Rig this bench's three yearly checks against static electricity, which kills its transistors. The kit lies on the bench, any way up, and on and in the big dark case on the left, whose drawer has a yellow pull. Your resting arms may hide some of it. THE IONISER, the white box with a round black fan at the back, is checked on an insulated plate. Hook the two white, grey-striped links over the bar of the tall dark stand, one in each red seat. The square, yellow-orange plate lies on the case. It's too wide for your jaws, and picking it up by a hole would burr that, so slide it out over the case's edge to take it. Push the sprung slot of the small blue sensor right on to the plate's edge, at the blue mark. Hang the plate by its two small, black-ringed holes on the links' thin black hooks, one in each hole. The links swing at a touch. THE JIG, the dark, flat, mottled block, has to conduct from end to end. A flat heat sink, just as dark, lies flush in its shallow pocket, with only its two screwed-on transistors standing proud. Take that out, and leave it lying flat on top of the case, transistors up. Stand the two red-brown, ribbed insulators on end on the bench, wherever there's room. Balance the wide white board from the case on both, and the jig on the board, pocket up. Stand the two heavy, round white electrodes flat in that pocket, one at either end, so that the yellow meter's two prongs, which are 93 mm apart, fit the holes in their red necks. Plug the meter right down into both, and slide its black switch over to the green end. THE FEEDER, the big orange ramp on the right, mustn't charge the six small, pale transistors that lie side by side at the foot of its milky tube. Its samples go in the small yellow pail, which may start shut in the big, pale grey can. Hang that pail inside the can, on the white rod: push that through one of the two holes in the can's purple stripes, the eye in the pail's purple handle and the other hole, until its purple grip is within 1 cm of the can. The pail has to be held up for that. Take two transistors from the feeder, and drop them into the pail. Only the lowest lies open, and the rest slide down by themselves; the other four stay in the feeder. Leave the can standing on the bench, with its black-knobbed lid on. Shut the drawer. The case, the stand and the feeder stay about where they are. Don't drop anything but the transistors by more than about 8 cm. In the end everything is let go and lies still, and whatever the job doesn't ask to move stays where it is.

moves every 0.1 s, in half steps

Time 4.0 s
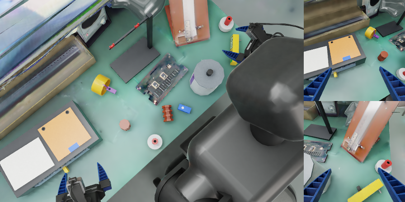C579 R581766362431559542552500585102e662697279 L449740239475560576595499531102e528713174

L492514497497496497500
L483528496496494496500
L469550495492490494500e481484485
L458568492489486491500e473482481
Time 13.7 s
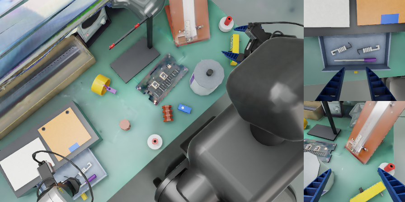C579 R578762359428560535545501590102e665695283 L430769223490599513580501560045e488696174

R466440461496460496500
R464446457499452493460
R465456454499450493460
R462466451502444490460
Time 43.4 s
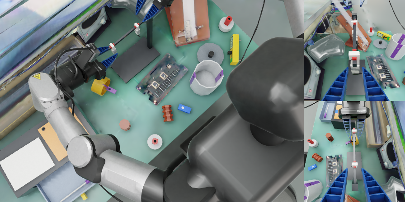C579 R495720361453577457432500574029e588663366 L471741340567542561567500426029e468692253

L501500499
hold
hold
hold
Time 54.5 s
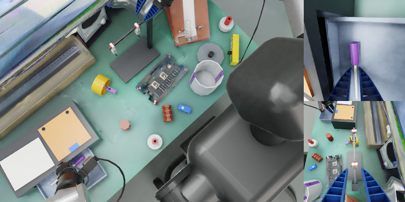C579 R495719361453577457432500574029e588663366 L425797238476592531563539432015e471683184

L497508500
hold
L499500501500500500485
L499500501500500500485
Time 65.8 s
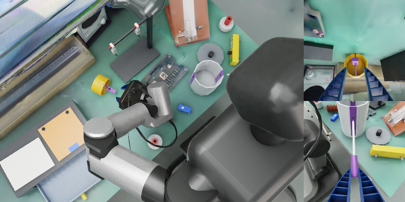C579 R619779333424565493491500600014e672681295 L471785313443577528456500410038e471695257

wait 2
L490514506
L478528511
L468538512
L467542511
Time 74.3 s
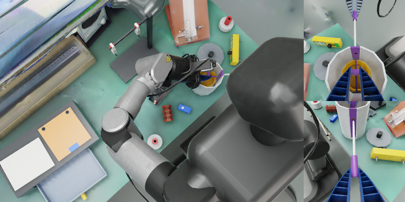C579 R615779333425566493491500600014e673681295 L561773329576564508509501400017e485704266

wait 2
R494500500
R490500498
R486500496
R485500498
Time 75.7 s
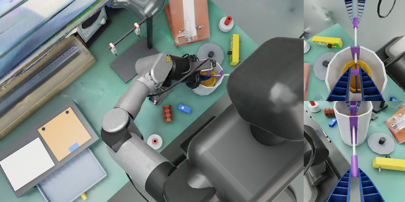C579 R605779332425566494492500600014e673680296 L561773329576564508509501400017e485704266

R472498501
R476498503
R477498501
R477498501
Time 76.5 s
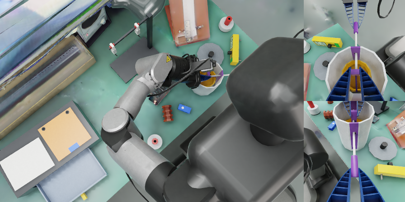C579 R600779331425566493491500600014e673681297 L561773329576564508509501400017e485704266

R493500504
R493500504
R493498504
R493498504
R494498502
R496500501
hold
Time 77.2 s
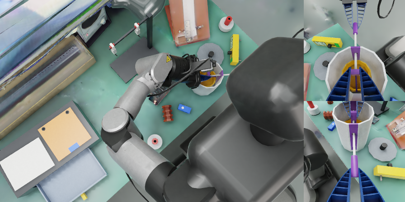C579 R599779332425566493491500600014e673681298 L561773329576564508509501400017e485704266

hold
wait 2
R486500499
R475500498
R468498497
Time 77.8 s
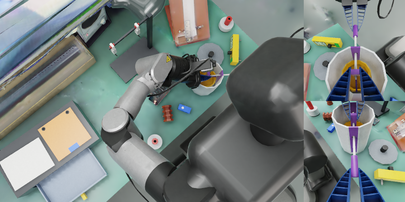C579 R595779331425566494491500600014e672682298 L561773329576564508509501400017e485704266

R465498496
R465500496
R466500495
R473500497
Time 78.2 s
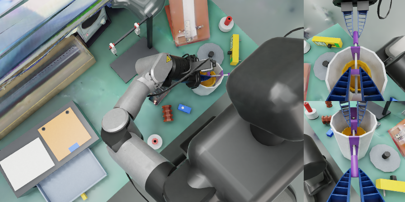C579 R589779330425566494491500600014e672682301 L561773329576564508509501400017e485704266

R480498499
R486498499
R486500499
R485500498
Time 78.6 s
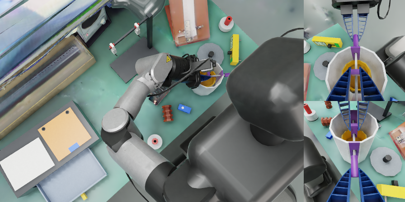C579 R585779330425566493491500600014e672683303 L561773329576564508509501400017e485704266

R486500499
R486500499
R489500499
R494500500
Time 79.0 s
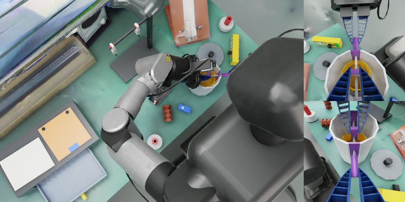C579 R583779330425566493491500600014e672683305 L561773329576564508509501400017e485704266

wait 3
L500502500
R500500500500500497490 L500504500
L497502500
L493502498
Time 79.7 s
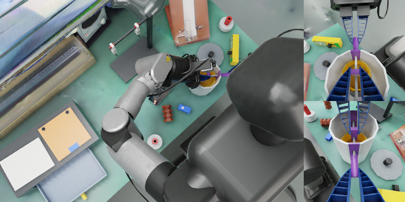C579 R583779330426566494491500600014e672683306 L561773329576564507509501400017e485704266

R496500498 L490502498
R493500498 L489502499
R492500499 L490500501
R492500499 L490500501
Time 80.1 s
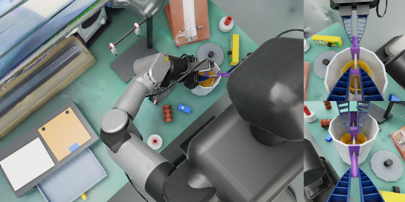C579 R581779330426566493491500600014e672683307 L560773328576564507509501400017e485704266

R492500499 L493500501
R492500499
R496500498
hold
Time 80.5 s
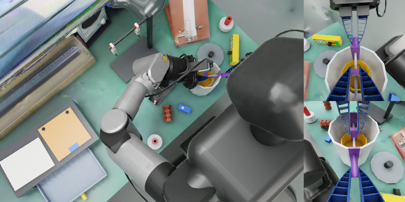C579 R580779330426566493491500600014e671683308 L559773328576564507509501400017e484704266

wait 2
R499500499501500499519 L499500501500500500514
R500500500500500497519 L500500500500500500513
R500500500499502499514 L500500500500500500510
hold
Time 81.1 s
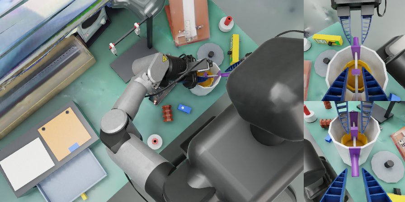C579 R580779330426567493491500600031e671682309 L559773329576564508509501400029e484704266

hold
hold
hold
R514488501 L493482498
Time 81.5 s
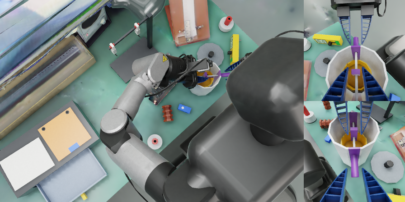C579 R580779330426567494491500600031e672682308 L559773328576564507509500400029e484703266

R530476503 L483466496
R541468507500504500500 L470448500
R540462512501508501500 L466438498501502501500
R520462528502520506500 L474448488504512504500
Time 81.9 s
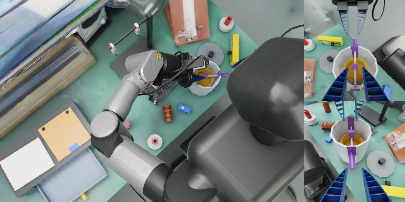C579 R585772333424565498495498600031e673677302 L553763327576565506507501400029e478698264

R500464545504530510500 L483464475507520507500
R479458567506544516500 L481480458506522516512
R466452586509556519500 L471492449507524523512
R464464583503564519507 L460504434507522532506e467466478
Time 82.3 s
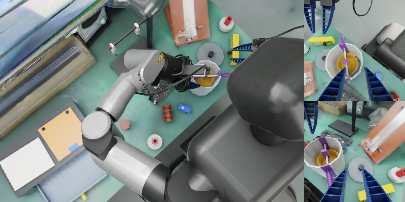C579 R581763349422556528531495595033e673679294 L548759318567574498491505400040e473691263

R464478574496566517507 L451510426508518539500e464462471
R467492548493548514500 L468510443507516532500
R470504524492530509500 L485510462506514524500
R479510521491530508500 L492510470506512522500
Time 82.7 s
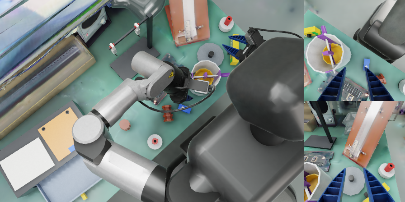C579 R576762359432551553562502578038e672683301 L542761307549587496480506402040e469685260

R477508523491530508500 L489510470506512522500
R468520531485540508500e472562546 L489528470504514523500
R459532539480550507500e452592542 L489548467503516527500
R436548530474550504500 L495574473500512521500
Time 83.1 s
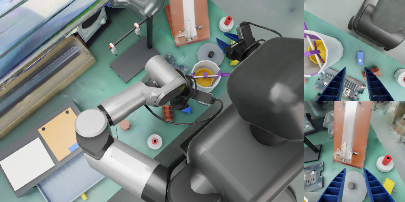C579 R571769366451557566584512552038e664697309 L540769302533594495470505405040e470685263

R423562525469548498500 L498592483498510515500
R412566519470534487500 L495590488496506511500e531558508
R405564517470522475500 L499578490498506510500e528556502
R413550516476514476500 L501556492497502505500
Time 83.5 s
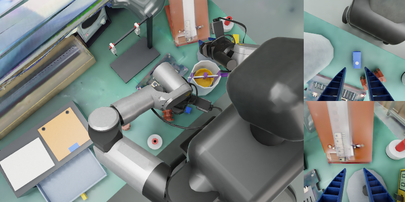C579 R557784369476577559596508528038e639719318 L539785300525597492466501406040e476693265

R424536514481508479500 L502540493497502503500
R451530508485504484500 L499520499
R464518508491504490500 L500508497
R484510506495504494500
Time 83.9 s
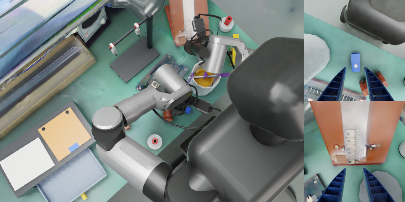C579 R548789370487584552597500524038e621725323 L539789299524597492465500406040e477695265

R493502504
hold
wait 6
R498512507
R496526517
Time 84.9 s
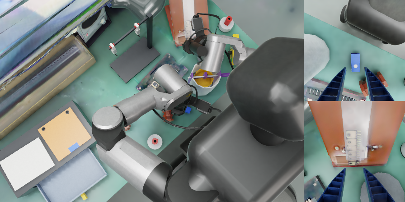C579 R547791372488585552597500524038e620725324 L539789299524597491465500406040e477696265

R493530519500502500500
R495528518
R493520514
R496514511
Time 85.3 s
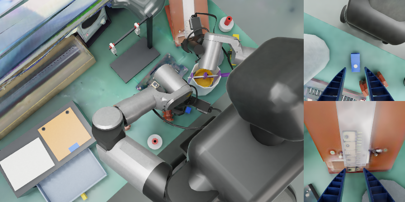C579 R547797375488585552597499523038e618725324 L539789299524597491465500406040e477696265

R494512508
R494510508
R496506504
R496500501
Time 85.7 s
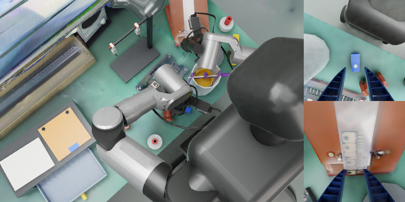C579 R547798376489585552597499523038e617725325 L539789299524597491465500406040e477696265

R496500501501500501494
R496500501501500501494
R499500501501500501488
R500500503500500500488
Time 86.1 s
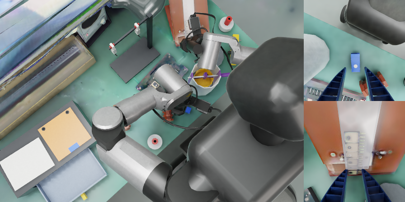C579 R546798376488584552597500523029e617725325 L539789299524597491465500406040e477696265

R503500503501500499488
R503500503501502499488
R501500501500502500494
R503500503500500500494
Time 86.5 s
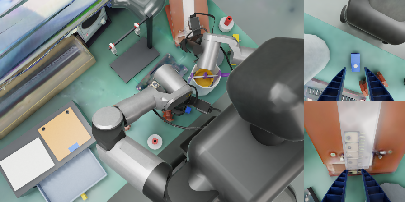C579 R546798376488584552597500523028e617726324 L539789299524597491465500406040e478696265

R503500503500500500494
R503500503500500500504
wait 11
L504512499
L507524499
L510538494
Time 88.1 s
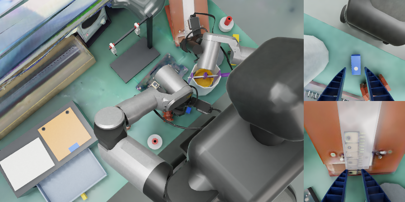C579 R546798376488584552597500523028e617725325 L540793299524597492465501406040e479698265

L510544494
L512542492499502501500
L510536496
L507526496
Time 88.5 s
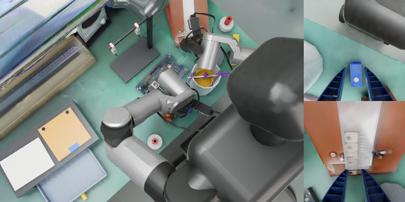C579 R546798376488584552597500523028e617725325 L542801299523597491464500407040e483702266

L504518496
L501508499
hold
L500500500500500500461
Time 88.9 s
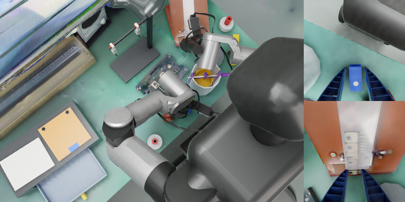C579 R546798376488584552597500523028e617725325 L543802298523597491464500407033e484703266

L500500500500500500461
L500500500500500500475
L500500500500500500477
L500500500500500500477
L500500500500500500477
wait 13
R503494495 L500484500
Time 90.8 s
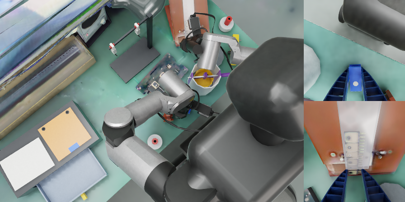C579 R546798376488584552597500523028e617725324 L543802298523597491464500407024e483702266

R507486486 L500466500
R506470479 L494444502503504500490
R507460475 L490430504504508502490
R501442467493496507500 L470426502505522503490
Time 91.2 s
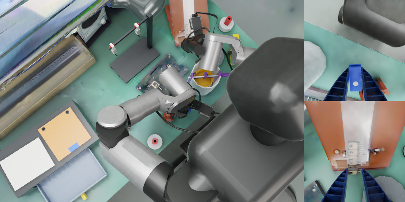C579 R546790372487585552597501523028e619725324 L541791297522597490459500409024e479696266

R497430460487494512500 L456428502510534505490
R486414448472490525500 L435424499515546508490e456444480
R474406435460484536500 L428418494518558508490e452438473
R481398439458482534500 L425432491518560511490
